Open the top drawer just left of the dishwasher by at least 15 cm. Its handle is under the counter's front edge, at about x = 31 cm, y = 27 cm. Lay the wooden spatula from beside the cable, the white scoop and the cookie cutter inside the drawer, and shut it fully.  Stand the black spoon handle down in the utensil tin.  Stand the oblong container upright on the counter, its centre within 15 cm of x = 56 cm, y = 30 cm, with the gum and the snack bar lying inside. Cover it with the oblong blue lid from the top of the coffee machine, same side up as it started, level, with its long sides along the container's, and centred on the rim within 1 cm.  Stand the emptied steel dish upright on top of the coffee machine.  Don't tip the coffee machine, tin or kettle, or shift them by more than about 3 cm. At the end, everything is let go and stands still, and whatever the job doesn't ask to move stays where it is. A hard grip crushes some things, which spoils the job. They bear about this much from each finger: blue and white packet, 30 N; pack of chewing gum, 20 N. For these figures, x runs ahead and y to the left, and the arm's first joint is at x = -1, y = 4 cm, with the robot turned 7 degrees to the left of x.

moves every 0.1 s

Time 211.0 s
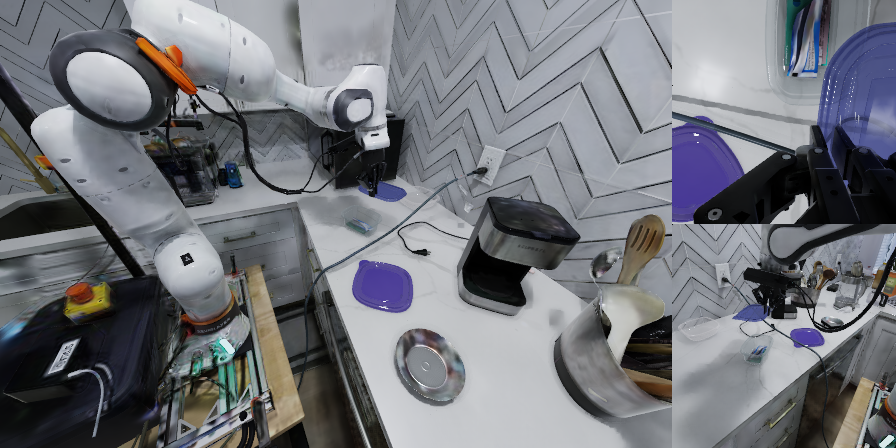C535 R528587408511599504567489573012e420503340

R487525535500501495490
R488523530500501495490
R493516522501501495490
R494512518501501495490
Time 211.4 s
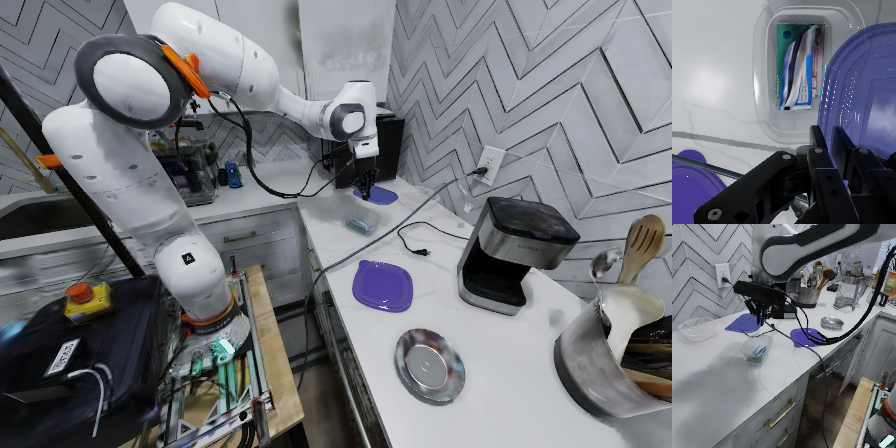C535 R524595416511599504568489572012e422503343

R495510514501500495490
R495509513501500495490
R495508513501500495490
R495507512501500495490
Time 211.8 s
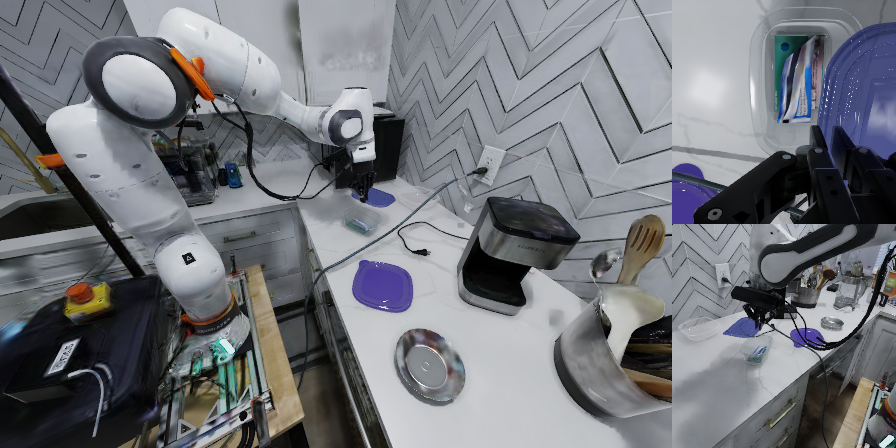C535 R523598418511599504569489572012e423504344

R496505511501499495490
R496504511501499495490
R496504510501499495490
R496504510501500495490
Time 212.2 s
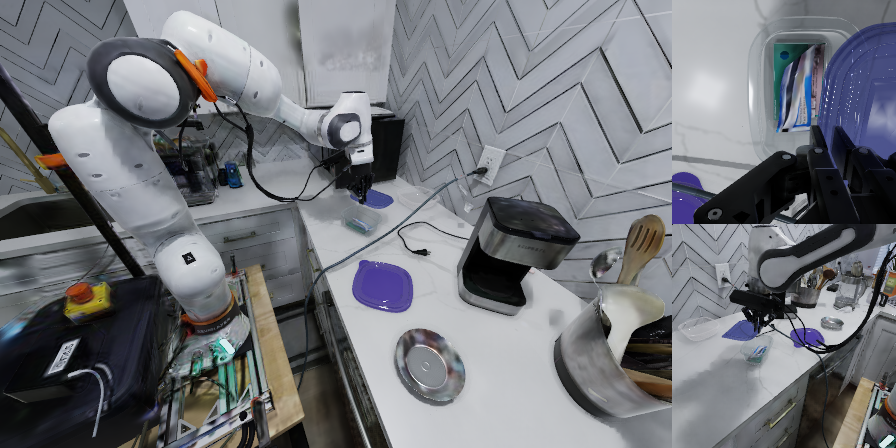C535 R522600420511599504568489572012e423504345

R497503509500500495490
R498501508500500495490
R499499507501499495490
R500497507501499495490
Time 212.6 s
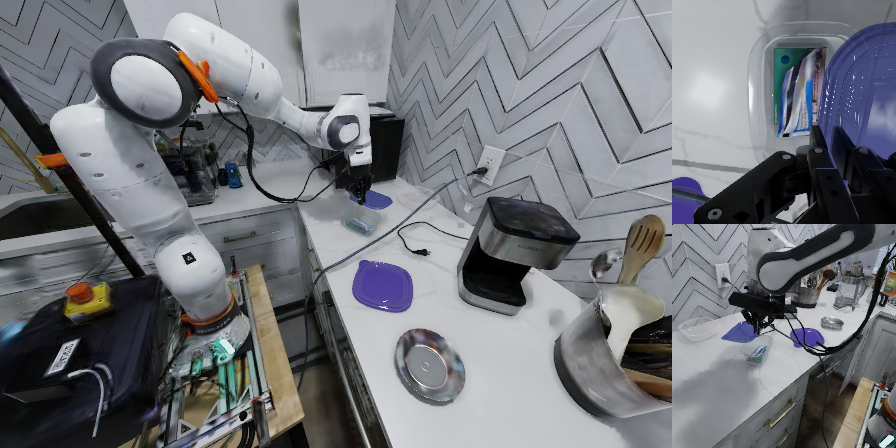C535 R521601420512599503569490572012e423504345

R500497506501499495490
R500497506501499495490
R499498505501500496490
R498498502
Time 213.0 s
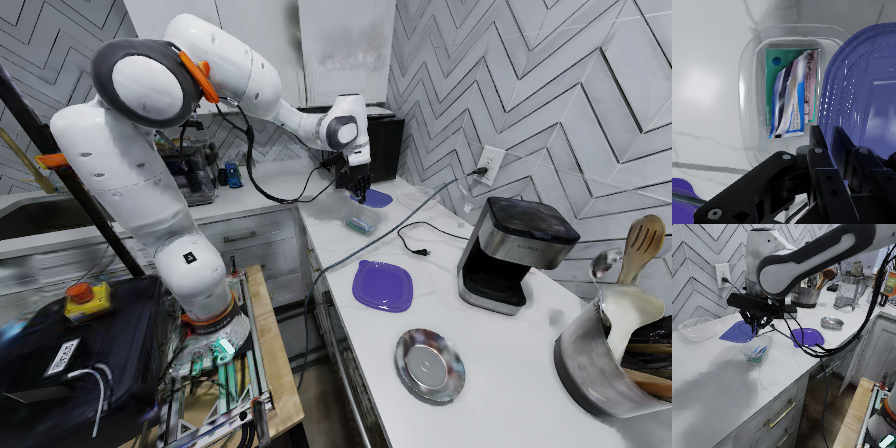C535 R522601422515599504568487572012e423504345

R498497499
R498497497
R499497496
R499498497
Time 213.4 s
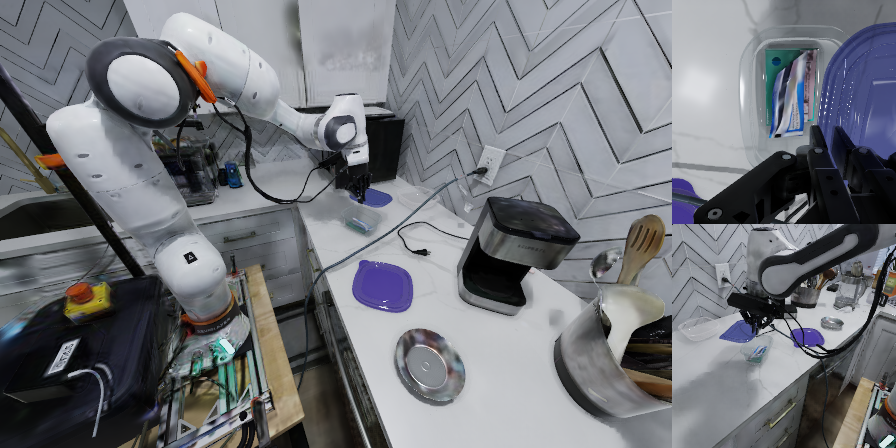C535 R521601422516599504568486572012e422504344

hold
hold
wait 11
R499502499
R497504496
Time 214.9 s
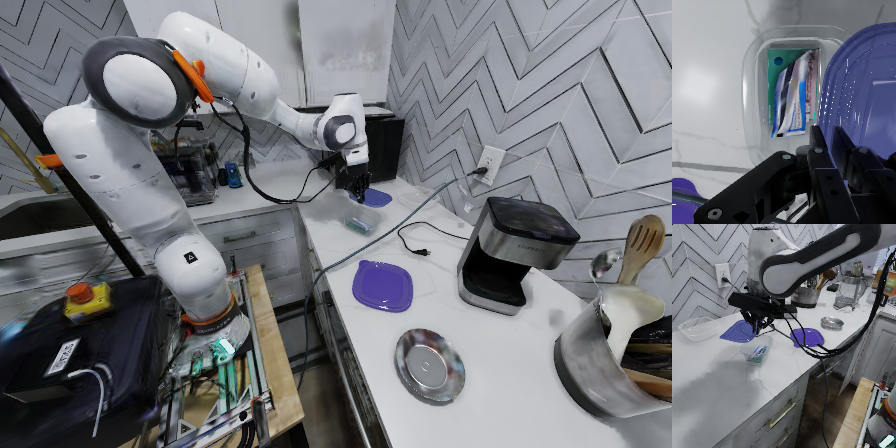C535 R521601422516599504568486572012e422503344

R492509490
R487514484
R483516478500501500490
R480515476
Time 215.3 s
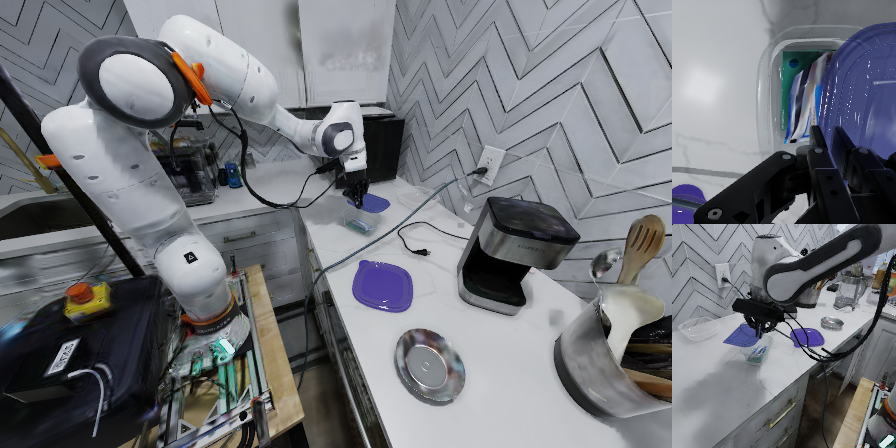C535 R518606419515599503568487572012e421503343

R480511477501502499490
R483509479
R485507482
R488506485
